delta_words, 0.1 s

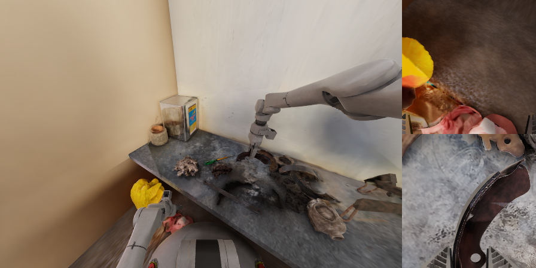R 329 528 564, 0 100 1, -13 1 -99, 36. L -192 842 392, 2 87 50, 100 -2 -1, 119. Base. Camera 604, 0 54 84, 100 0 0

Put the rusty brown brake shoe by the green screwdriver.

R right 1 down 14 near 1 ccw 1 close 36 L right 0 B500500500
